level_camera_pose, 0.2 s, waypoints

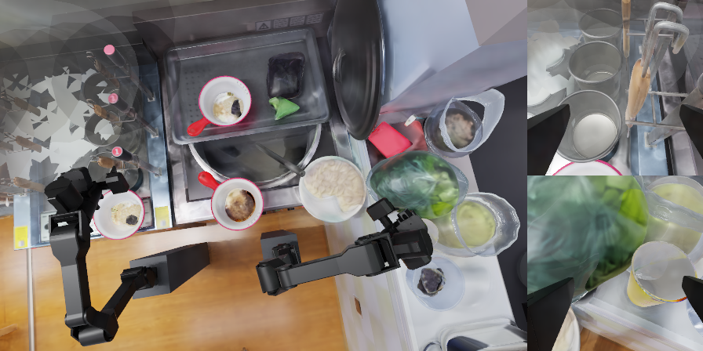R 392 820 -2, 68 66 32, 52 -13 -84, 86. L -491 865 151, -15 64 75, 98 0 19, 85. Camera 1146, 0 99 16, 100 0 0
R598705249568566532552487416086 L377716288485564575598500519085

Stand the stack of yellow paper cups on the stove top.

R604714240567570525535500406086
